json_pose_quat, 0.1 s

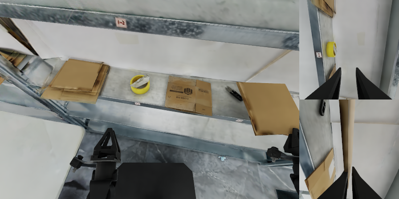R 350 -479 105, 98 -19 1, -1 -1 100, 6. L 340 156 124, 100 2 -1, 1 0 100, 25. Base. Camera 217 23 565, 49 1 -87, 0 -100 0
{"right": {"position": [0.350, -0.479, 0.105], "rotation": [0.546, 0.545, 0.447, 0.453], "gripper": 0.006}, "left": {"position": [0.340, 0.156, 0.124], "rotation": [0.493, 0.495, 0.507, 0.504], "gripper": 0.025}, "base": [0.000, 0.000, 0.000]}

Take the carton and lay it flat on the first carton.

{"right": {"position": [0.344, -0.494, 0.102], "rotation": [0.549, 0.550, 0.440, 0.450], "gripper": 0.000}, "left": {"position": [0.339, 0.157, 0.123], "gripper": 0.026}}
